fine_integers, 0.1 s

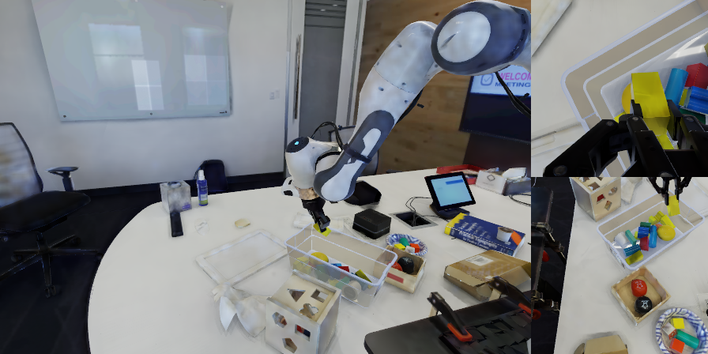R 594 177 173, 19 -40 -90, -98 -7 -18, 28. Camera -151 621 662, 89 -29 -35, -30 -95 1
59421,17749,17346,20915,-20320,6375,2763

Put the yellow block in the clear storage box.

60715,17604,13049,20600,-20153,7647,0
